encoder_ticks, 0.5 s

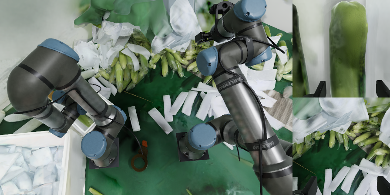R joints -73 -54 -111 -78 83 15, 376 -304 680, 49 1 -87, 2 -100 0, 88. L joints -32 -109 -151 -15 72 12, 337 376 179, 25 -24 -94, 69 -63 34, 76. Camera -195 13 1270, 46 -2 -89, -7 -100 -1
1222,1432,782,1166,2996,2215,88,1685,805,332,1875,2862,2179,76

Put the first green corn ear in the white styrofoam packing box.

1222,1432,782,1166,2996,2215,88,1670,1116,400,1512,2915,2160,84
